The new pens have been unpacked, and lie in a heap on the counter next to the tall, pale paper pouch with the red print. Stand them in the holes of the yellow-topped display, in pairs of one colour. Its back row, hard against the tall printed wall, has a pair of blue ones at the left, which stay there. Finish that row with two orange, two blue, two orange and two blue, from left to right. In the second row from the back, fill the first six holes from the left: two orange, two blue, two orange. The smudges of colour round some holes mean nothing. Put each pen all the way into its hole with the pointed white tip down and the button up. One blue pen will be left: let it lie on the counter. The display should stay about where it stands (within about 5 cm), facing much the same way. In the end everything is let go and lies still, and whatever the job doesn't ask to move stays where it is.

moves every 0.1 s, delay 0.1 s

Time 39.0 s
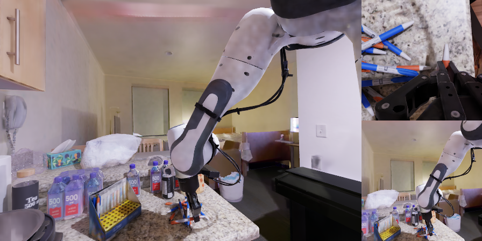C500 R515591374519598504521500402009e563449305

R496520506
R496518507
R497516508
R498512508
R498511509
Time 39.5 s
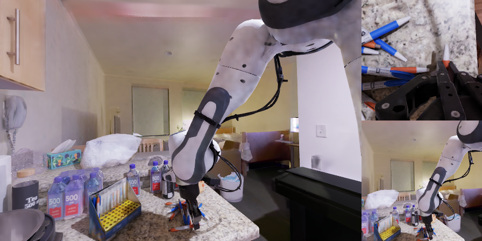C500 R514598372518598503522499402009e561451309

R498511509
R498510509
R498510509
R498509509
R498507509
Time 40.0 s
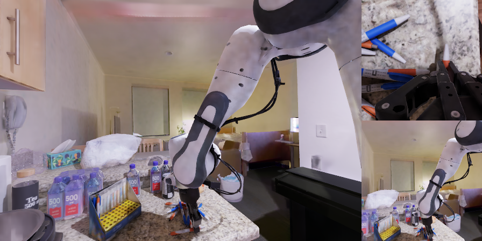C500 R514600372518598503523499403009e560451311

R498505510
R498504510
R498503510
R497503509
R497502506
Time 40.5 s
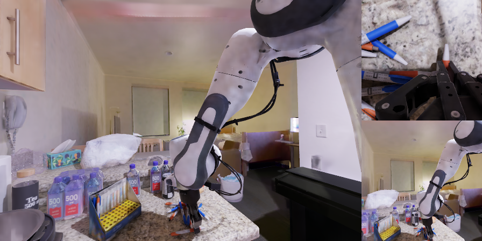C500 R514601373517598503522499402009e559452312

R497502504
R497501501
hold
hold
R499499498
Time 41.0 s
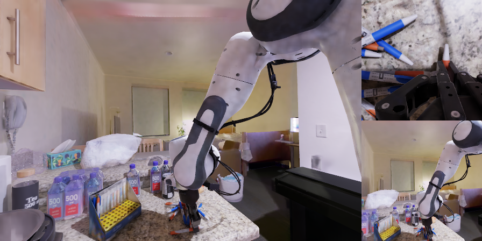C500 R514602375517599503522499402009e558453313

hold
hold
hold
R502499500
R502499500
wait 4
R501499499500499500514
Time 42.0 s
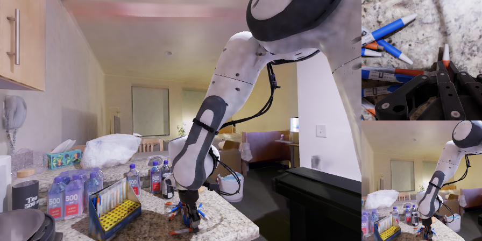C500 R513602375517598503521500402009e558453313

R501499499500499500508
R501499499500499500508
hold
hold
hold
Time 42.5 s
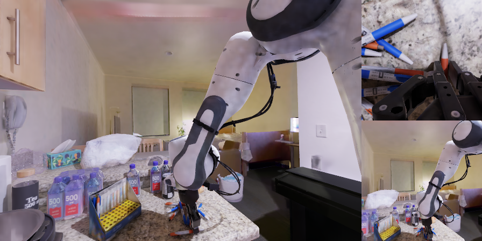C500 R513602375517598503522500402016e558453313

hold
hold
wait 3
R500495500500500499500
R500490500
R497482499500500495500
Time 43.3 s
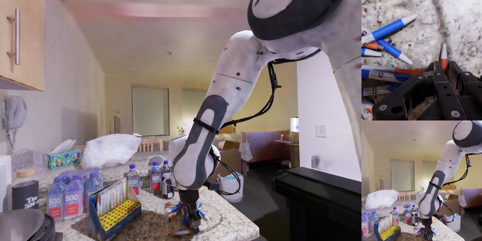C500 R514602375517598504522500403016e558453313

R495475497500501493500
R480475495500501488507
R467477493500502484507
R468486495500502487505
R465493496502502484500
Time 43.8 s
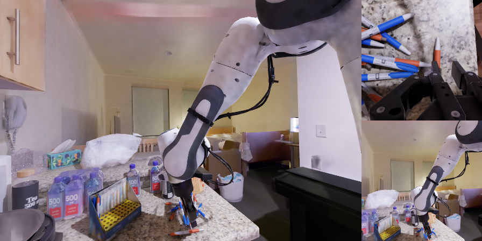C500 R510593373527596504524498403024e558451309

R468500499503503482500
R472505501502503483500
R471507502503503483500
R474508503503503483500
R477507503503503484500
